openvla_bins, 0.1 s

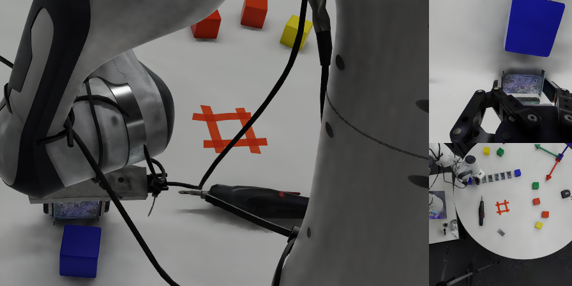R -199 96 827, -20 68 71, -97 -1 -26, 64. Camera 701, 20 -68 -71

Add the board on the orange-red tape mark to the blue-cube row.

128 128 128 128 128 128 72
